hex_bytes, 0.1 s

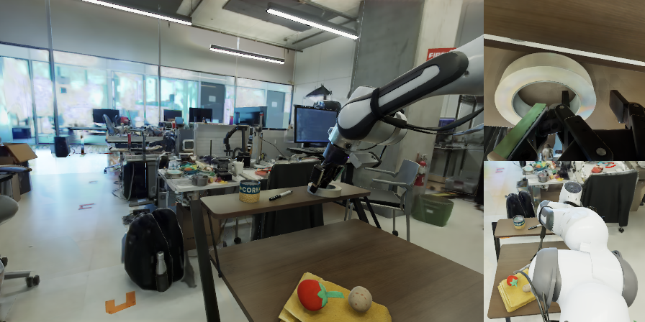R 270 219 769, -25 93 28, -77 -2 -63, 53. Camera 371, 1 17 98, 100 -5 0

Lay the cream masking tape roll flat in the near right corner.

8008007FB800800800DC4
